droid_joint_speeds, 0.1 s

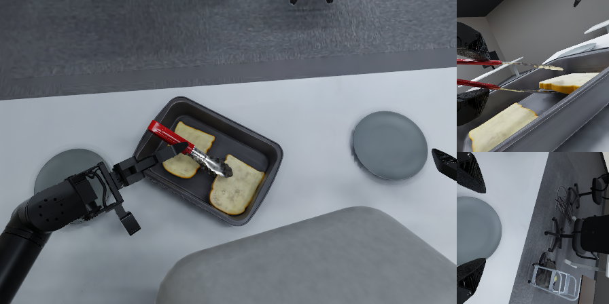R joints 4 -7 -46 -129 32 46 94, 377 -433 221, 73 34 -59, 41 -91 -1, 92. L joints 4 48 -16 -95 -88 -33 24, 417 145 113, 51 -83 -24, 22 40 -89, 41. Camera 146 38 870, 32 -1 -95, -3 -100 0

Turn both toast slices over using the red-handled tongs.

[0.00, 0.00, 0.00, 0.00, 0.00, 0.00, 0.00, 0.00, 0.19, 0.09, 0.14, -0.33, 0.19, 0.04, -0.25, 0.56]
